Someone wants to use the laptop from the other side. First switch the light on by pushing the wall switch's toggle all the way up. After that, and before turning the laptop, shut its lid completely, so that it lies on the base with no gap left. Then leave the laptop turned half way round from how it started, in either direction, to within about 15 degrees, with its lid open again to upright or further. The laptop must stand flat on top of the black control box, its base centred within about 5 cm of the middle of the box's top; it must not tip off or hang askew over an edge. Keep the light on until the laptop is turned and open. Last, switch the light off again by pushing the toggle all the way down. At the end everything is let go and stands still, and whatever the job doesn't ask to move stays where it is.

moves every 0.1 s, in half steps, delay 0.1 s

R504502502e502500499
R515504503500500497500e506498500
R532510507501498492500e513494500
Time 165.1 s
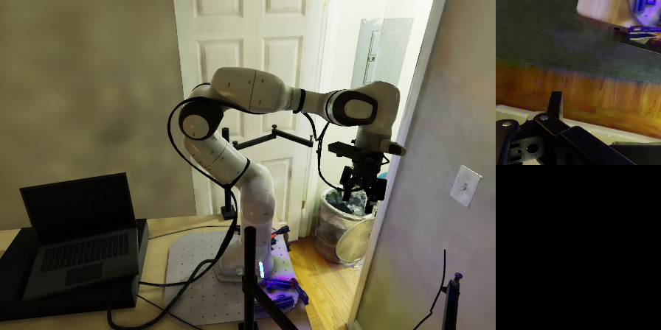C531 R574645431484593467461524589084e466580462

R554516512501498486500e520490499
R575522518503498482500e528486499
R593528526505500478500e538482499
R608534534506500474500e547478500
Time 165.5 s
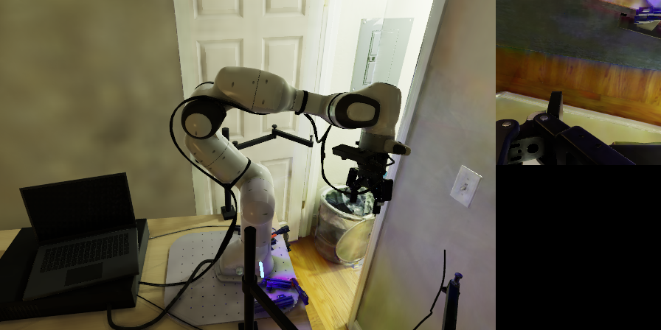C531 R582647432491594467461527588084e469579462

R621536541508500469500e554476499
R631538546510500468500e560476499
R636538552511500464500e567476501
R640538557513502463500e571476503
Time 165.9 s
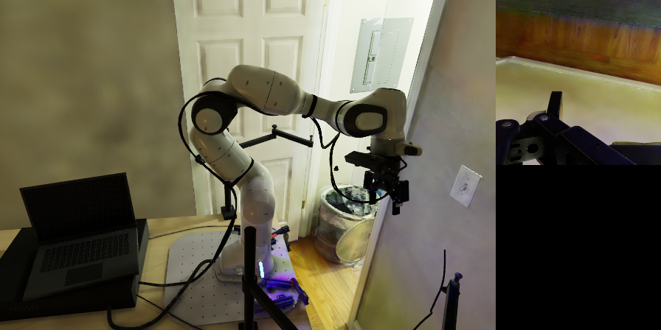C531 R600651437507595470464530588084e476576462

R643538560516502460500e575478502
R642536563519504460500e579480504
R641534567520504459500e584482503
R636532568522506458500e585484504
